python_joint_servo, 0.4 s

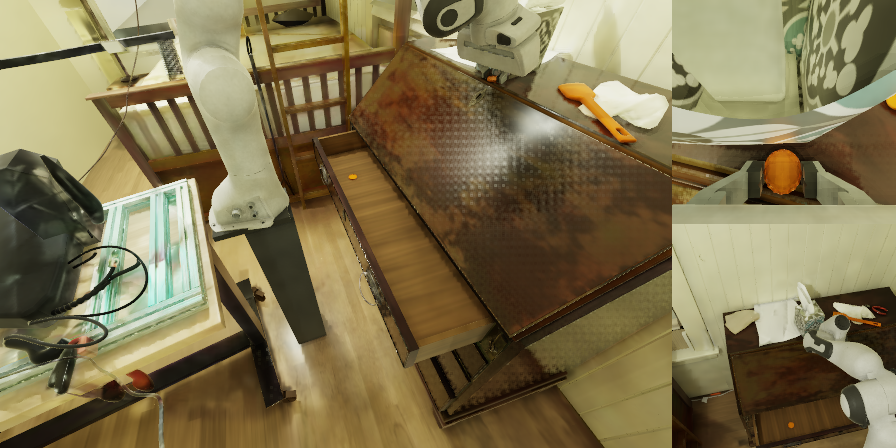R joints 10 16 -12 -122 24 161 13, 647 -26 264, 43 8 -90, 17 -99 -1, 30. Camera 69 -627 528, 14 68 -72, 95 -29 -9
arm.servo_j([0.182, 0.274, -0.211, -2.130, 0.425, 2.810, 0.235])
arm.gripper.move(0.030)

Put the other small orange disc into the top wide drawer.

arm.servo_j([0.180, 0.281, -0.211, -2.123, 0.418, 2.822, 0.242])
arm.gripper.move(0.025)
